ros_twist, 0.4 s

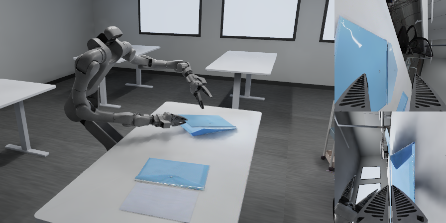R 433 193 67, 74 65 -15, -13 -8 -99, 5. L 539 333 166, 65 -49 -59, 47 -35 81, 118. Camera 982 -1666 838, -32 88 -34, 94 34 0

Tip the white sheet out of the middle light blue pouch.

right_twist: {linear: {x: 0.000, y: -0.001, z: -0.002}, angular: {x: 0.00, y: 0.00, z: 0.00}}
right_gripper: {position: 0.000}
left_twist: {linear: {x: 0.000, y: 0.000, z: 0.000}, angular: {x: 0.00, y: 0.00, z: 0.00}}
left_gripper: {position: 0.120}
